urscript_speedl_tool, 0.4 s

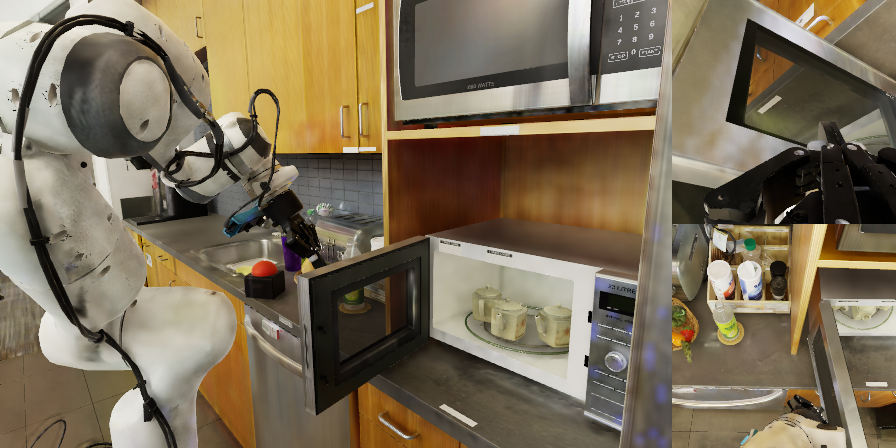R -41 244 831, 52 85 -12, 23 0 97, 0. Camera 504, -1 19 98, 100 4 0

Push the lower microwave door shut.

speedl(in_tool([-0.004, -0.003, 0.003, 0.00, 0.00, 0.00]), a=5)
rq_move(255)
